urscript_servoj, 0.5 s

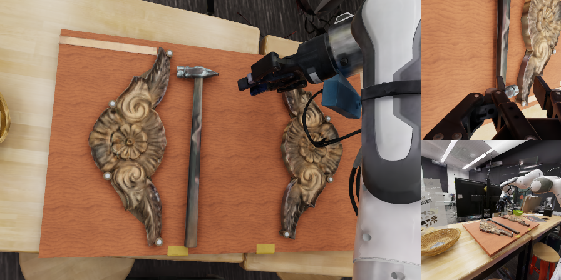R joints 0 26 -23 -78 42 80 -24, 623 -35 168, -12 61 -78, 5 79 61, 40. Camera 449 193 732, 12 -24 -96, -5 -97 24
servoj([-0.0085, 0.4501, -0.3989, -1.3558, 0.7370, 1.3903, -0.4231])
rq_move(141)

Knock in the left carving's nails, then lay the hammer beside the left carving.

servoj([-0.0054, 0.4492, -0.4051, -1.3564, 0.7379, 1.3893, -0.4261])
